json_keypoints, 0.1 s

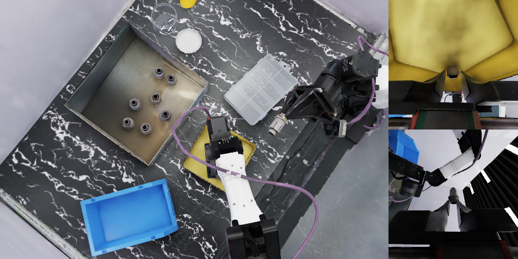R 180 -64 308, 4 99 12, -49 -9 87, 21. L 204 110 23, -9 2 -100, -74 -67 5, 43. Camera 274 166 1027, 8 -11 -99, -80 -59 0
{"right": {"points": [174.8, -183.3, 292.7, 189.8, -62.5, 289.8, 170.0, -66.1, 325.2]}, "left": {"points": [214.8, 107.0, 142.9, 180.8, 88.6, 25.0, 227.6, 131.0, 21.8]}}

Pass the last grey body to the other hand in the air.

{"right": {"points": [174.8, -183.4, 292.7, 184.7, -63.5, 298.9, 174.9, -65.3, 316.3]}, "left": {"points": [213.4, 106.9, 139.7, 179.4, 89.6, 21.4, 227.3, 132.3, 18.9]}}
